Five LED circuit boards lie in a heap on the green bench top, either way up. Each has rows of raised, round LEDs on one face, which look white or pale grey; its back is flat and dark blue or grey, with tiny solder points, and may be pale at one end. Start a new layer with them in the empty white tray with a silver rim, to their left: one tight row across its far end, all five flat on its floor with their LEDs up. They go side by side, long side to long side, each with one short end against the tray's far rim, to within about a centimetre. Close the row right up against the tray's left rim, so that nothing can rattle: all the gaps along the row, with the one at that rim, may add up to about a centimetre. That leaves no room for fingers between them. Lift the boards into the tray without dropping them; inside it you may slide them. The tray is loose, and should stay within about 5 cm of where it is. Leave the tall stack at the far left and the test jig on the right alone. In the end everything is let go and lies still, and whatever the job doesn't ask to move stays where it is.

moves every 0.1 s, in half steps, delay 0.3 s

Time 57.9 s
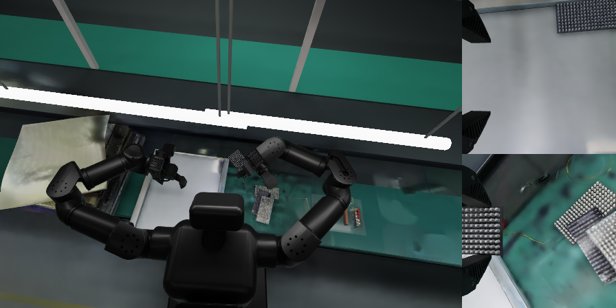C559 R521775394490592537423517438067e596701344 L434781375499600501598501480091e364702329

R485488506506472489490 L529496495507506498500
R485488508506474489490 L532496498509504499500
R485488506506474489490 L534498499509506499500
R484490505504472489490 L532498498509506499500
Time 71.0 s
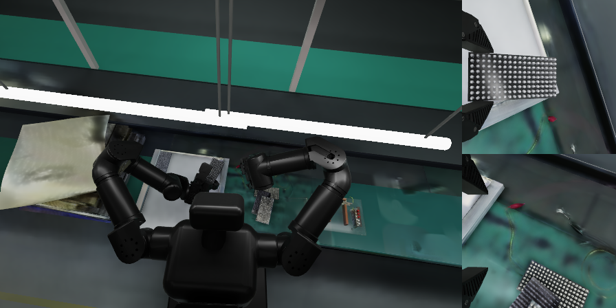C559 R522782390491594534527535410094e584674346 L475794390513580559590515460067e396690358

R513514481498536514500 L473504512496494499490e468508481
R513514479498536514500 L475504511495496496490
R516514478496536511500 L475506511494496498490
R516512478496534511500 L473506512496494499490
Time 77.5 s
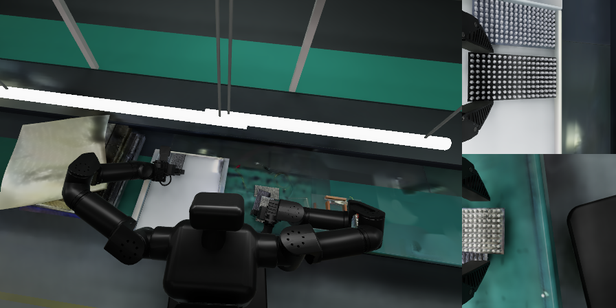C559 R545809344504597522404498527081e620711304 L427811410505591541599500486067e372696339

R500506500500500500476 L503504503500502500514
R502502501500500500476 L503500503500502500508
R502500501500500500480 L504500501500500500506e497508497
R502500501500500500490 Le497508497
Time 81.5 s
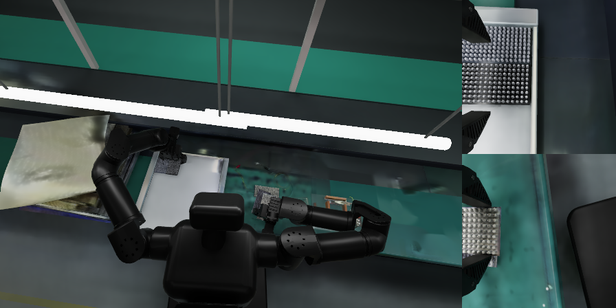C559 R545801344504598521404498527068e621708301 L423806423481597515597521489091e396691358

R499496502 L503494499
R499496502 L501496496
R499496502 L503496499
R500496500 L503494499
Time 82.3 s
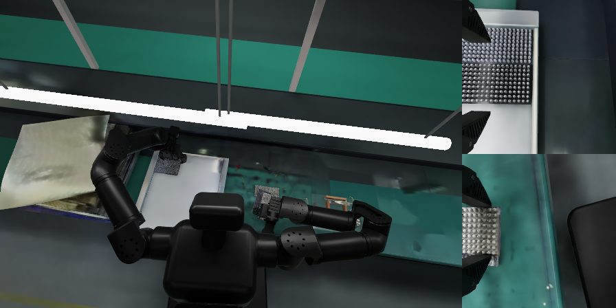C559 R545800344504598522404498527067e621708301 L423804423481597515597521489091e395690358

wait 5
R493496508 L506494494
R489494515500496500490 L514486488498502499500
R486494523 L519480487
R488494523501496498490 L518478489
R486494523501494498490 L519480487499502497500
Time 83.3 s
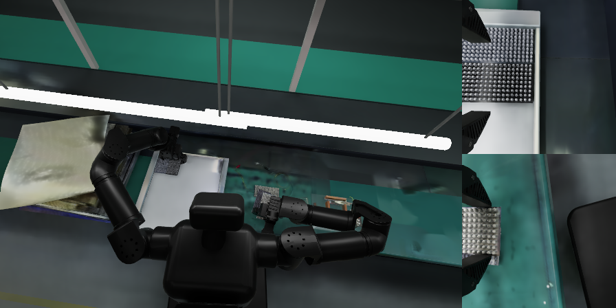C559 R544800345504598522403498526067e621708302 L424803421481597514597521488091e395689357

R486494523500494500490 L520478490
R487494521500494500490 L518480489
R487494521501486498490 L519480487494504498500
R487494521499476496490 L519480487491506495500
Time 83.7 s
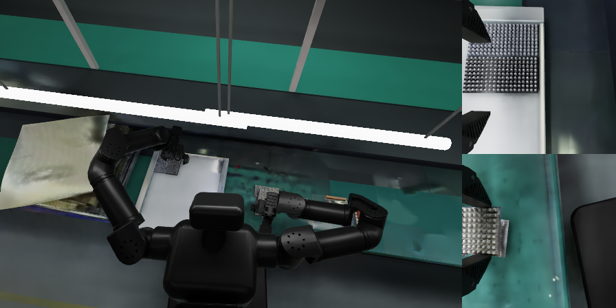C559 R542798349504598522403499522067e619708308 L428799418482597514597520487091e395687356

R488494523499474496490 L519478494491506495500
R487492525501474496490 L520478492491506495500
R486494523502472494490 L520478492490508492500
R486494523502470494490 L520478492490508492500e507502504
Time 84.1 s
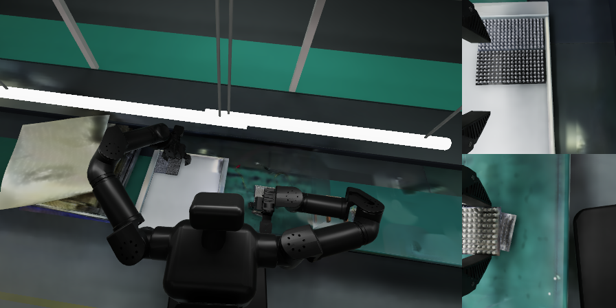C559 R540797352503598521401501510067e617707313 L432795415485598509597517483091e395685356

R487494521499470496490e486502531 L519480494492506493500
R489494522499472496490e484502529 L520482490492506493500
R487496521499472496490 L519482487492506493500
R486496518499472496490 L521480488494508494500
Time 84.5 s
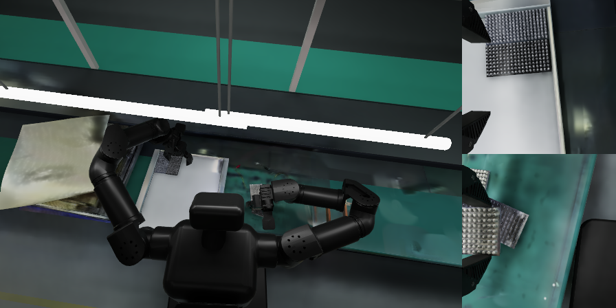C559 R537796356502598522401504489067e615706320 L435791412490599502597511477091e397684357

R486492523501472496490 L520480490494506494500
R487494521501470496490 L520480492496506494500
R487494521502470494490 L520480492496506494500
R487494521502472494490 L520478490496506492500
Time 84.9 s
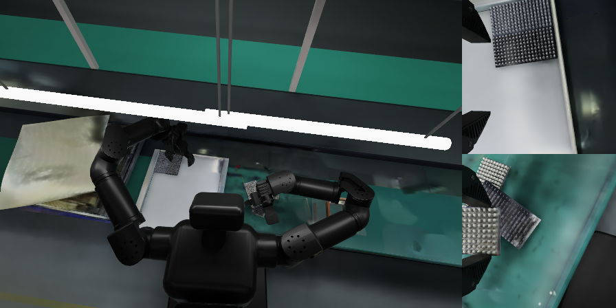C559 R535795359501598522405508469067e611705326 L439788409494600496596504472091e398683357

R486494523501472496490 L520478490498506493500
R486494523501470496490 L520480490498506493500
R486492523502470494490e473502531 L519480487497506495500
R487492521502472494490e474504529 L518480489499504496500
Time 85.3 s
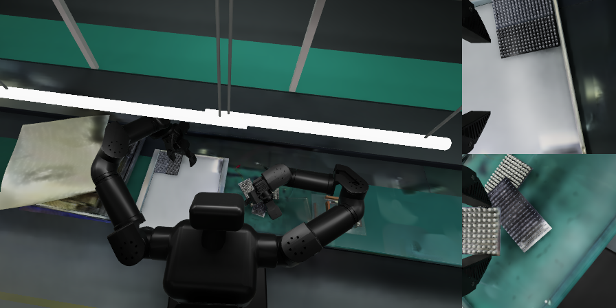C559 R533794363499597522414511450067e607704332 L443784406499600493595499468091e399682357

R486496518499472496490 L521480488500504494500
R484496516499470496490 L519480487500504494500
R485494520502470494490 L519480487502504494500
R485494520502472494490 L520480485502504494500
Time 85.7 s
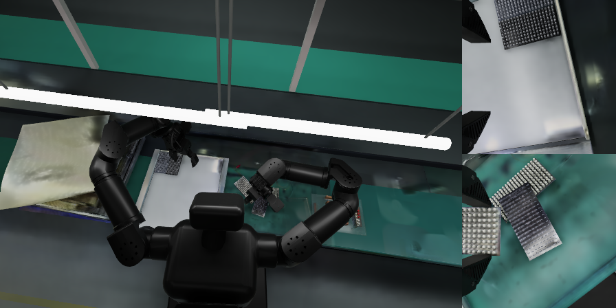C559 R531793366498597523427514433067e602703338 L446780404502600492593495465091e399681357

R485494520502472494490 L519480487502504494500
R485492520501470496490 L518480489504504495500
R485492520501470496490 L520480490506502496500
R486494518502472494490 L521480488506502496500
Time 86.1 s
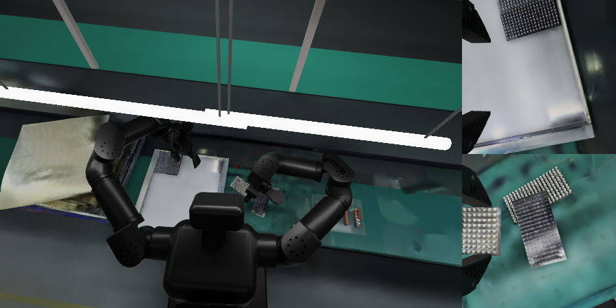C559 R528792370498597523444517419067e597702343 L450776401506600492592492462091e397679355

R484496516502472494490 L521480488506504496500
R482496515501472496490 L521482488508504496500
R482496515501470496490e479486514 L521482488508502494500
R483496513499470496490e481480513 L521484486508502494500
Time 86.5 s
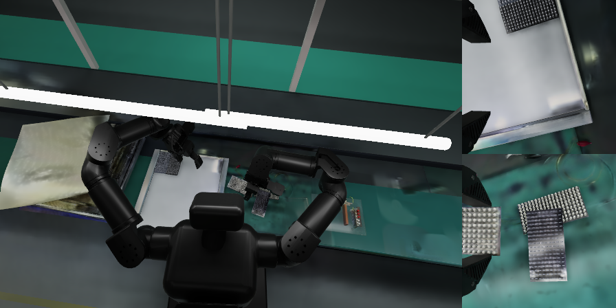C559 R526790374496597524463521410067e592701347 L454773398509599495591490460091e394677353

R487492515502470494490 L523486487509502497500
R487492515502470494490 L526488485511504497500
R484494511502470494490 L526488485511504497500
R484496511502470494490e486444504 L524490485511502497500
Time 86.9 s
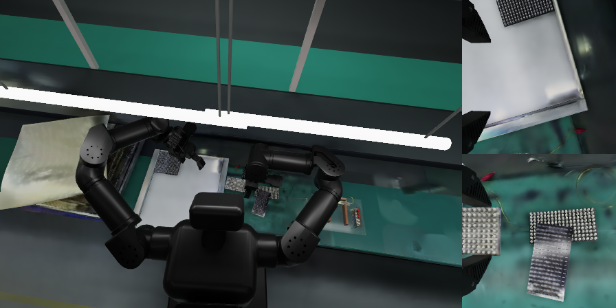C559 R524789378495597523483522404067e588699350 L458770396512599500590490458091e391675350

R486496512502470494490e485426501 L526492485511502497500
R496492518505470491490 L526496485513502498500
R497494516505470491490 L525498487515502499500
R493496515502470492490 L526500485516502497500
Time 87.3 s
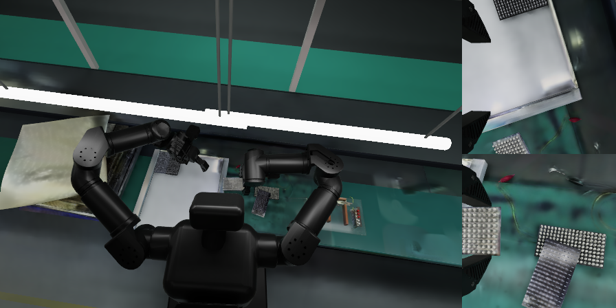C559 R520788381493597523504523403067e586694351 L463768393514599508589491456091e388674347

R493498515502470492490 L528500486516504497500
R493496515502470492490 L528502486515504499500
R494498513502470492490 L528504486517502499500
R495496515502472492490 L526508485517502499500
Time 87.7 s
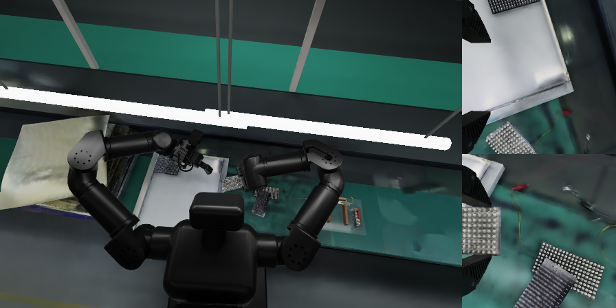C559 R518787385492597524526526407067e583684350 L468767390515597518589495454091e386675345

R495498515502472492490 L526510483517502499500
R494496517502472492490 L528512486519502500500
R494496517502472492490 L528514484519502500500e504524514
R494496519502472492490 L526516483518502502500e508526520
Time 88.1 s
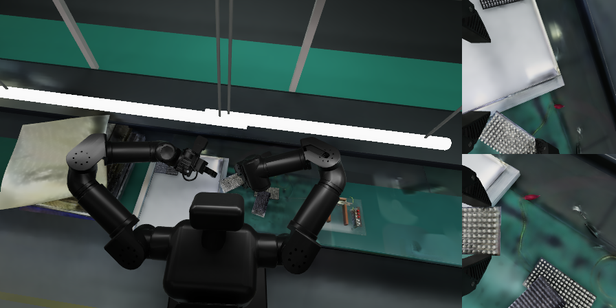C559 R516785388491596525546526415067e581677349 L473768388516594530588500453091e385676346

R494496519502472492490 L528516484519502500500
R494496517504472493490 L528516484521504501500
R494496517504472493490 L525518481520504502500
R496498518502472492490e482478498 L525520481518502502500
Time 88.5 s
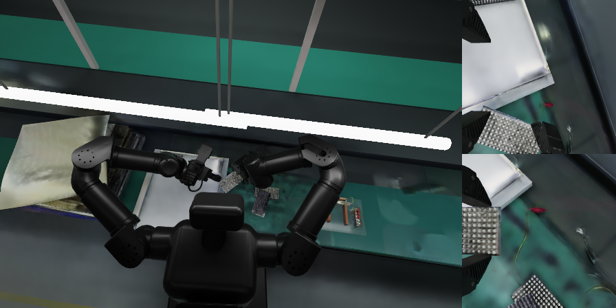C559 R513784391489596525564525427067e579672349 L478770387515588544588508453091e386680348

R496496520502476492490e477478499 L525520481515502501500
R495496522504478493490 L523520482512502502500
R498498514502484494490 L516514489510500503500
R499500510501492496490 L514512488
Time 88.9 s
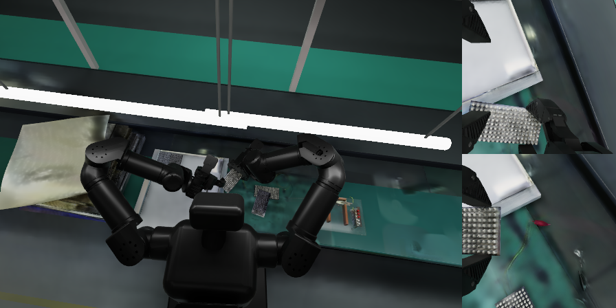C559 R511783394488596525578524442067e577669348 L483772385515580557587516454091e392684354

R498498514 L516512490
R496498513e479484501 L517510493503502499500
R494498511499498497490e477484501 L516508495
R496498511 L513510494
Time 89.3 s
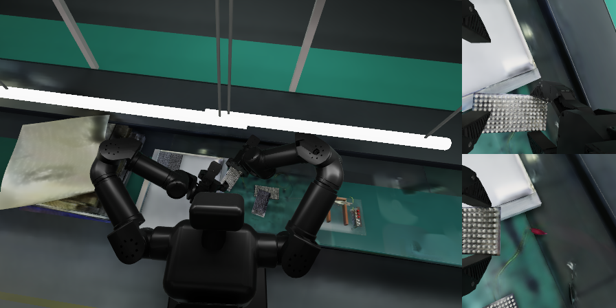C559 R510782397488596525584523451067e574667348 L486774383514578562587520455091e397687358

R499498510501498498490 L512508496
R498500508 L511506497e529490509
R498500506500496500490 L511504497502500501500e530486510
R498500508e485492499 L509504499
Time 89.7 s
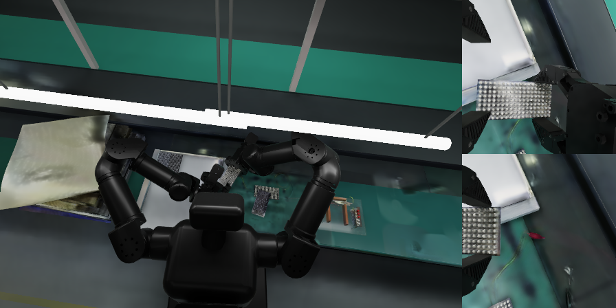C559 R508782399489596525585523452067e571665348 L489776382515577562587520455091e401689360

R498502506e485490501 L507506498
R500500506 L507506498503500499500
R500500506 L507504498
R501500504501498498490 L505506497e526484504
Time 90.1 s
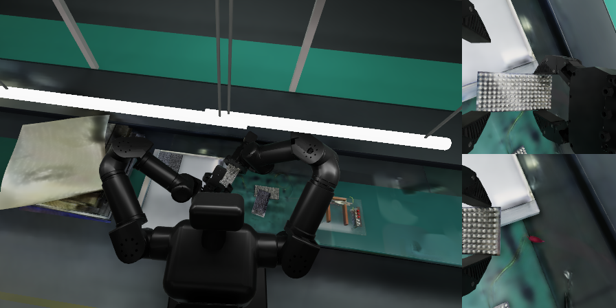C559 R507781400488596525585523453067e570664349 L491777381515576563587521455091e405687361

R501500504 L507504498e528478505
R499502502 L505502497
R501502504 L505504497
R501502504 L505504497
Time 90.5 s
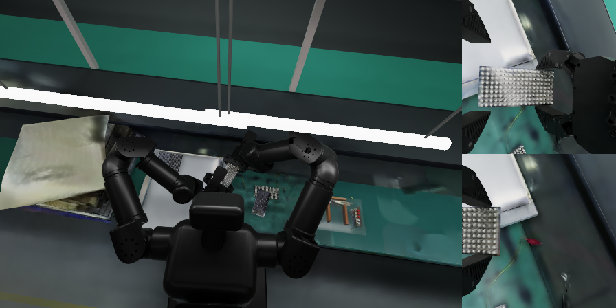C559 R507781401488596526586523454067e569664349 L492777381515576564587520455091e407687362

R499502502 L505504497e522490503
R499502502 L504504499e526486504
R497502501 L504502499502500501500
R497502503499498497490 L505504497
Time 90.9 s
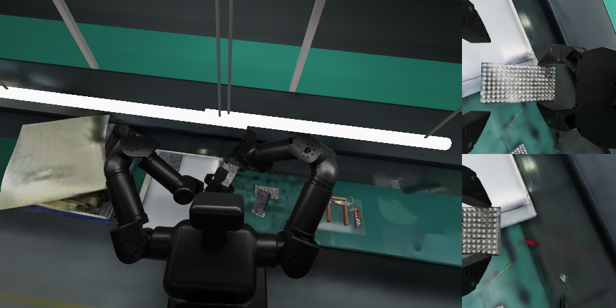C559 R507781402488596526586523454067e569664349 L493778380515576564587521455091e410686362

L505504497
R497500503 L507504498
L506502500e518492502
L504500501e516492501
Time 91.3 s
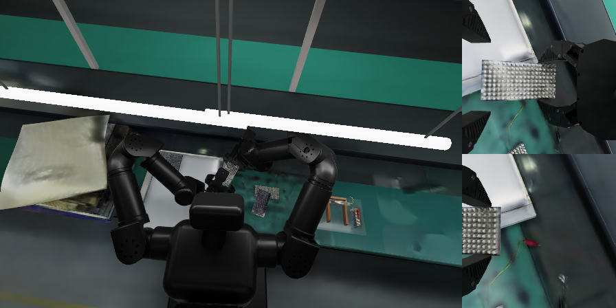C559 R506780403489596526586522455067e568664349 L494778380515576564587521455091e413684363

hold
hold
hold
hold
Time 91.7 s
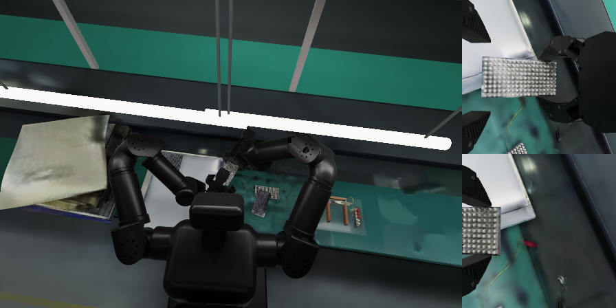C559 R506780403489596526586522455067e568664349 L494779380515575564587521455091e415683363

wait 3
L504508508502500501492
L505518516501500503492
L504524520499500502493
L503524522
L501524521
L504524520
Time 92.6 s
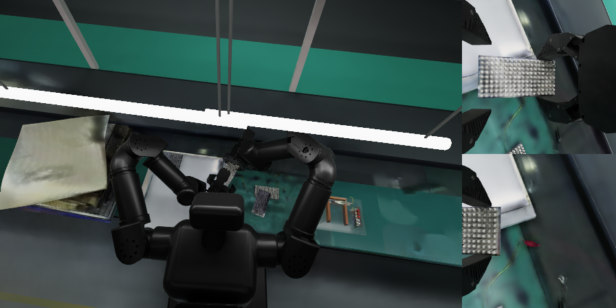C559 R506780403489596525587522455067e567664349 L495781382514575564587522455085e416684364

L502516513
L500506506499502502473
L499502502499502502473
L499500504500500500478e494508500
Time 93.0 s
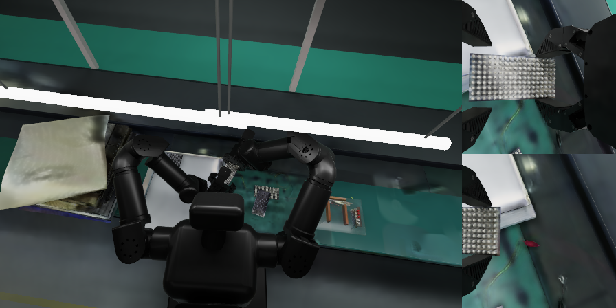C559 R506780403489596525587522455067e567664349 L496785386514575564587522455083e417686364

L499500502500498500490e493510502
L499500502500498500490
L499500502500500500490
R500500500500500500528
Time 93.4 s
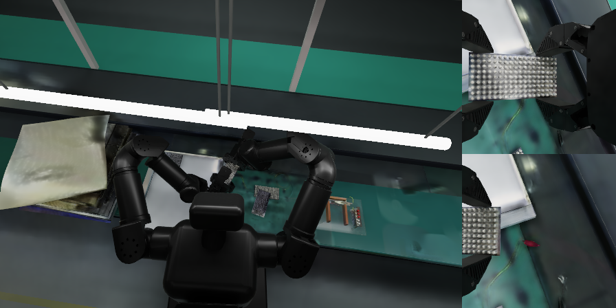C559 R506780403489596525587522455067e567664349 L496785386514576564586522454068e417686364

R500500500500500500528
R500500500500498500523
R500500500500498500510
hold
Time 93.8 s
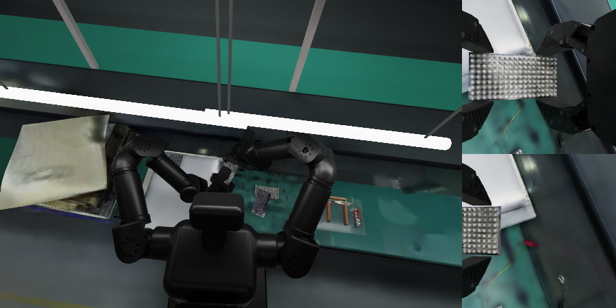C559 R506780403489596525587522455077e567664349 L496785386514576564586522454068e417687364

hold
hold
hold
R506490496499502502500 L494506498
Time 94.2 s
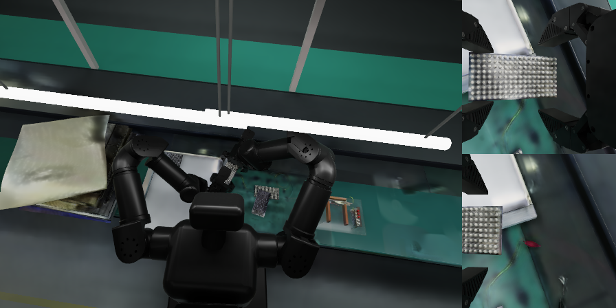C559 R506781403489596525587522456095e568664349 L496786386514576564586522454068e416687364

R508480490 L487512494
R509474486500504500500 L482518492
R507476485 L484518491
R508484484499512504500 L482514496
R513494479496522505500 L479514499
R514500477494530506500 L478512503
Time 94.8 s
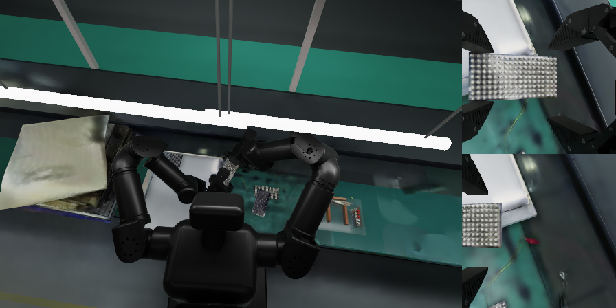C559 R507777401489596525586522454095e570662347 L494787385515576564586522454068e415688364

R511502478495532509500 L478512503498498499490
R511504480495534509500 L480510504496496499490
R510508476493534508500 L479508506496496499490
R507508479493534508500 L479508508495496496490
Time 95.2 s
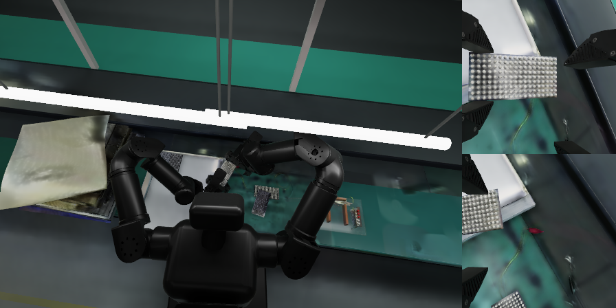C559 R511776398490596524576523439095e572661346 L490790386514576564586522455068e413690364

R509510480494534506500 L479508508495494496490e469506492
R509510480494534506500 L479508508496494499490
R509510480494534506500 L481508506494496498490
R508512482495536509500 L480506508494496498490
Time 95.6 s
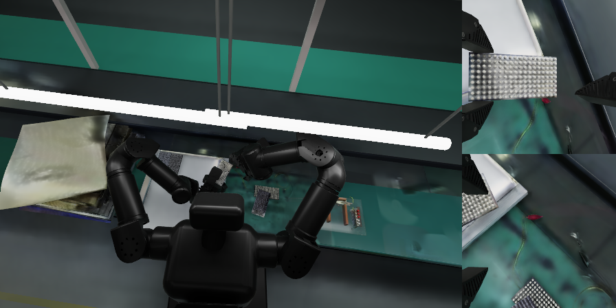C559 R513778394491597523556524421095e575664346 L486792387514577562588519457068e408690363

R508512482495536509500 L477506511496494499490
R508512482494534506500 L479506512496494499490
R508510484496534507500 L477506511494494498490
R508510484496536507500 L479504512495494496490e470504488
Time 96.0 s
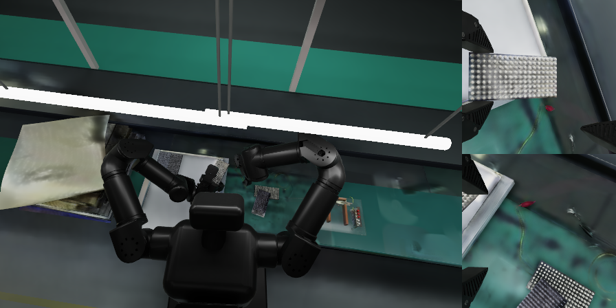C559 R516780391492597522533523408095e576668348 L482793388513579560590516459068e403690361

R510512482494536506500 L477506511497494497490e472506489
R509512484496536507500 L480506510494496498490
R509512484496536507500 L480506508494496498490
R509510484494536506500 L479504514496494499490
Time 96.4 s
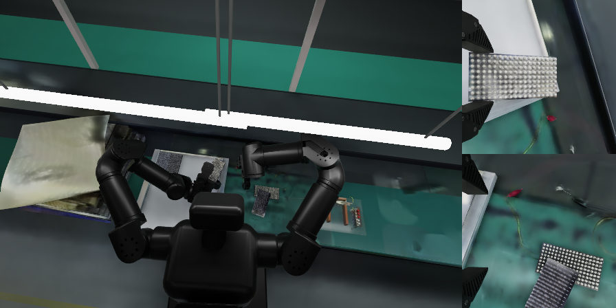C559 R519782387493598521507521402095e578673349 L478794391512581558592514462068e399691359

R511510485494536506500 L480506510496494499490
R513512485496536507500 L479506512496494499490
R513512485496536507500 L479506512494494498490
R514514483496538505500 L477506511494494498490e475506487
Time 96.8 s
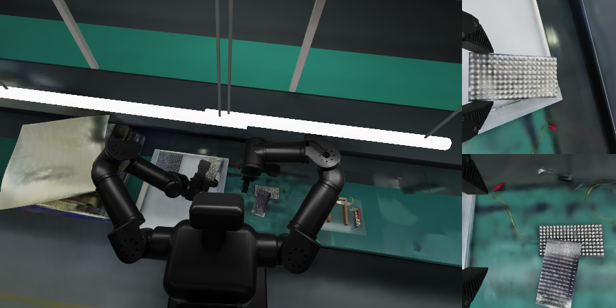C559 R521784384494598519481518403095e581677350 L474795392511583555593511465068e395691358

R514514483496538505500 L479504512497494497490e475508486
R516514484494536504500 L482504511497494497490
R518512485494536504500 L482506509496496499490
R515512486496536505500e530522487 L479506512494494498490
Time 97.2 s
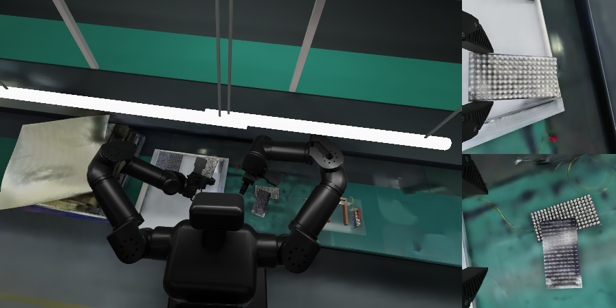C559 R523786381495598518455514412095e584680349 L470796394510584553594509468068e392691356

R516512484497536503500e532524485 L479504512494494498490
R511514478494536504500 L479504512496494499490
R513514479496536505500 L479506512496494499490
R515514480496538505500 L477506511496494499490
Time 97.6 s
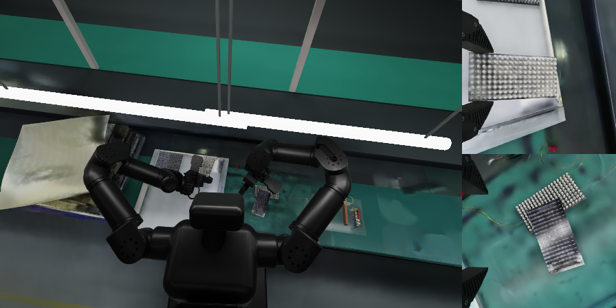C559 R526789378496598517433510426095e589682346 L466798396509586550596506472068e389691354

R514516477494538504500 L477504511496494499490
R514514477496536505500 L480504510494494498490e481506487
R514514477496536505500 L479506512494494498490e481508487
R514514477494536504500 L481504513497494497490
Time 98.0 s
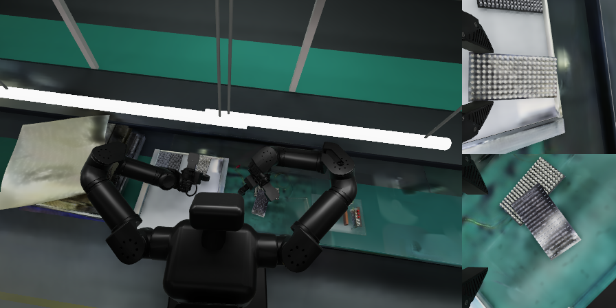C559 R529791375497599516416506447095e595685343 L462799398508587548597505475068e386691352

R514514477495536503500e532534473 L482506511497494497490
R514514477497536503500e533536469 L480506508494494498490
R507514477496536505500 L480506510494494498490
R509512478496536505500 L479504512496494499490
